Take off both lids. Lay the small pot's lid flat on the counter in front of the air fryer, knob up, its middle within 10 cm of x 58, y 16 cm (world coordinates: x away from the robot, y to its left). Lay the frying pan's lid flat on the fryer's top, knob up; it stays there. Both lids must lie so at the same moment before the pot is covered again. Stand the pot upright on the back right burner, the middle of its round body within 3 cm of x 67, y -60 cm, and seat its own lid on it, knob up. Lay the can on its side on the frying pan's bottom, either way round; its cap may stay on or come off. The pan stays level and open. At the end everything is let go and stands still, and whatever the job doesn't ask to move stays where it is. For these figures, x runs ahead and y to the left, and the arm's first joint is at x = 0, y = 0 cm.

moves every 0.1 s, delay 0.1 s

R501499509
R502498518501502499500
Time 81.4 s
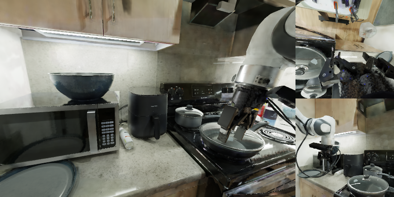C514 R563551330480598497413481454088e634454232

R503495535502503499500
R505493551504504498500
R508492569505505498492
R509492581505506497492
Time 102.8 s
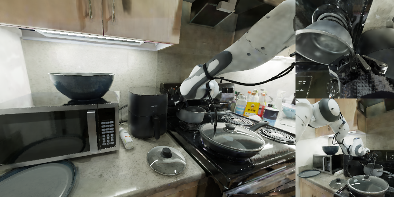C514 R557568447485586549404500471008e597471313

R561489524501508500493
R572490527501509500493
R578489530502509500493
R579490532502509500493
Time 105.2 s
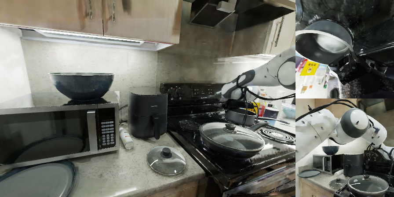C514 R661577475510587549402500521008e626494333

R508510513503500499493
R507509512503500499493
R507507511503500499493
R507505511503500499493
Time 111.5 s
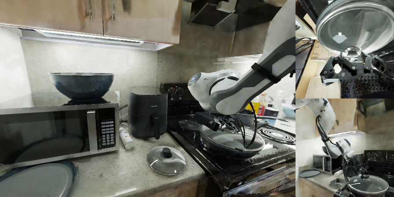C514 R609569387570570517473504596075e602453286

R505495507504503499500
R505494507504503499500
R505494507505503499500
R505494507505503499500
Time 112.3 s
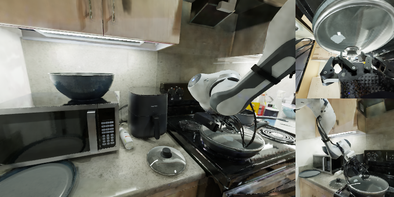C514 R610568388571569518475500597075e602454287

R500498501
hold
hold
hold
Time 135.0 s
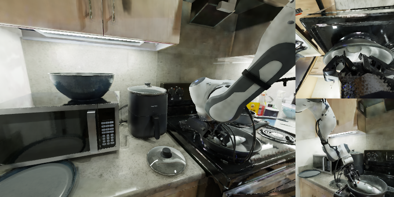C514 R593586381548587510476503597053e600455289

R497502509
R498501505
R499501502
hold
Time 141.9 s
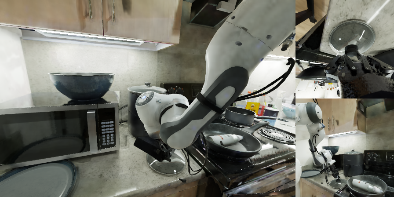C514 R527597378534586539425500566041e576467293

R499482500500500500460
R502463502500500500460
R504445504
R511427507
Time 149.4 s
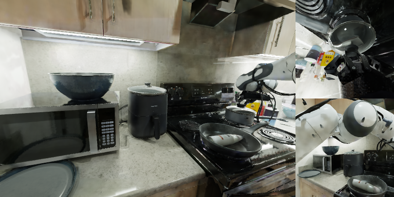C514 R685562474516585550405500530041e636494331

R500505500
R500505498
R500505498
R500504498498500500528
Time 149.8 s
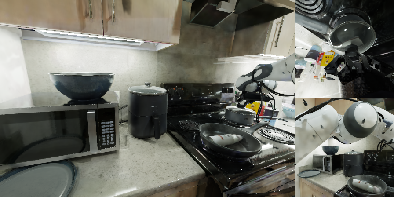C514 R686562474516585550405500530041e636495331

R499504498498500500528
R499504498498500500528
R500502498498500500521
R500488499499500500512
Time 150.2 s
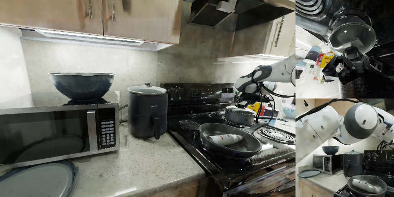C514 R685565474516586549405500530062e636496331

R500477499
R500465497
R499457493
R496455483
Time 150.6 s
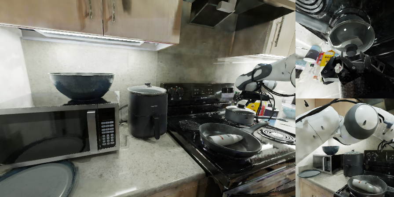C514 R685561475515586549405500530069e636495331

R493455473
R489460460
R486467448
R485473444
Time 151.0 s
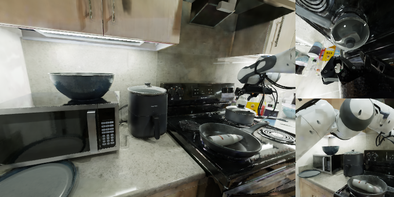C514 R684549472516585550405500530069e635488327

R485476444
R487481451
R489485458
R492491468
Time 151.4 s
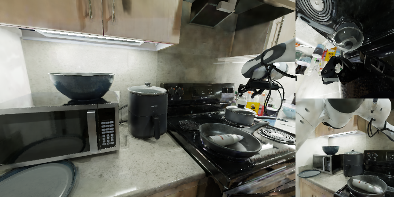C514 R681543462515586548405499530069e632476320

R494494477
R496496483
R498496487
R499495490
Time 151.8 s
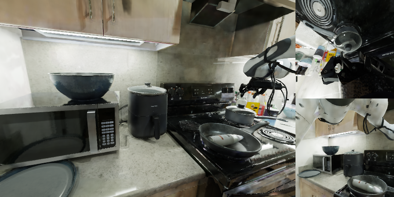C514 R680542457514587548405499531069e631472316

R499494491
R499496490
R498500491
R499503493
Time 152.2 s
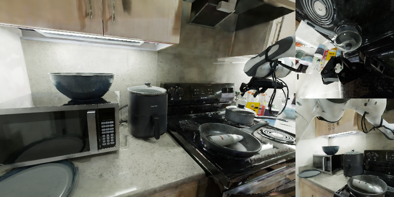C514 R680540456515586549405500530069e630470314

R500504497
R500504500
R501502502
R501501503
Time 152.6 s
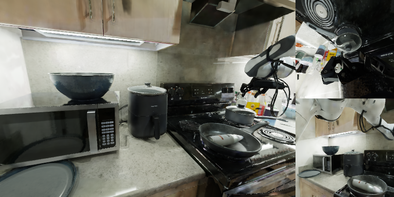C514 R679541454516586549405500530069e630469313

R501500503
R501499503
R501499503
R501499503
R501500503
R501500503
R501500503
R501500503
R501500503
R500501502
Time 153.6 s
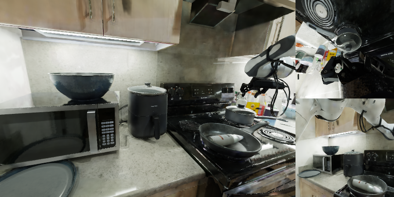C514 R679540454516586549405500530069e630469313

R500502502
hold
hold
hold
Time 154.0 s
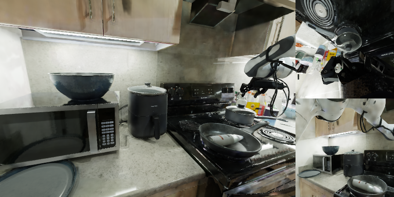C514 R679541455516586549405500530069e630469313

hold
hold
hold
hold
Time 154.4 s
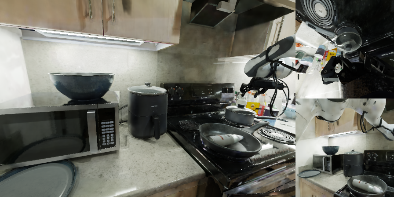C514 R679541455516586549405500530069e630469313

hold
hold
hold
hold
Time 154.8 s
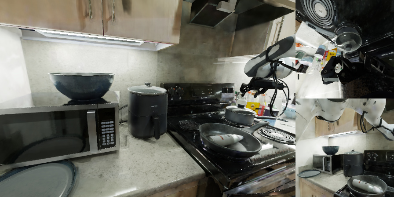C514 R679541455516586549405500530069e630469313

hold
hold
hold
hold
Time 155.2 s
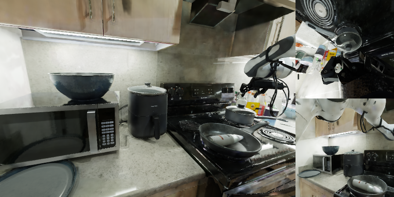C514 R679541455516586549405500530069e630469313

done
